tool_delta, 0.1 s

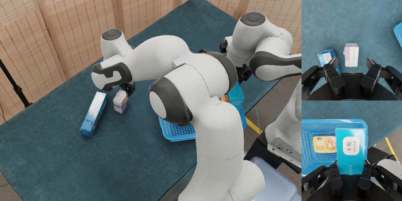R 306 940 704, 0 100 0, 99 0 15, 49. L -131 1051 753, 0 100 -1, 90 0 -44, 73. Camera 1174, 0 83 56, 100 0 0

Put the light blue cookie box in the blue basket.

R501499526500500500501 L500499519501501501501
